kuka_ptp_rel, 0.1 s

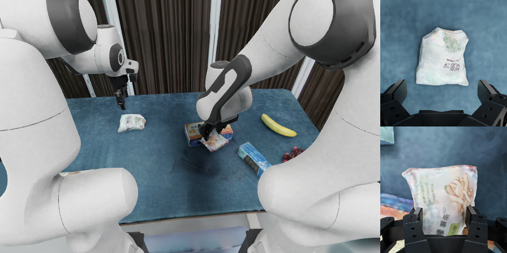R joints -14 10 34 -147 -11 154 136, 421 -84 75, 0 1 -100, -47 88 1, 46. L joints 15 17 -10 -120 4 137 42, 579 298 135, 0 0 -100, -100 -8 0, 85. Camera -205 21 749, 71 -1 -70, -2 -100 0

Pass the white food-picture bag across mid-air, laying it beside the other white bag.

R: PTP_REL {A1 0.02, A2 -0.69, A3 0.13, A4 0.01, A5 0.94, A6 -0.54, A7 -0.67}
R: GRIP(46.4)
L: GRIP(84.9)
